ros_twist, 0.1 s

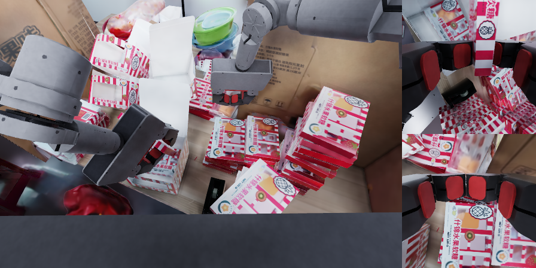R 721 -122 206, 40 -3 -92, -8 -100 0, 1. L 468 139 232, 45 -12 -88, 65 -63 42, 3. Base. Head 0 54. Camera 137 0 801, 58 1 -82, -1 -100 -1

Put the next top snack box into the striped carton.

right_twist: {linear: {x: 0.000, y: 0.000, z: 0.000}, angular: {x: 0.00, y: 0.00, z: 0.00}}
right_gripper: {position: 0.000}
left_twist: {linear: {x: -0.031, y: -0.016, z: -0.082}, angular: {x: -0.02, y: 0.07, z: 0.00}}
left_gripper: {position: 0.000}
cmd_vel: {linear: {x: 0.000, y: 0.000}, angular: {z: 0.00}}
head: {pan: 0.00, tilt: 0.00}
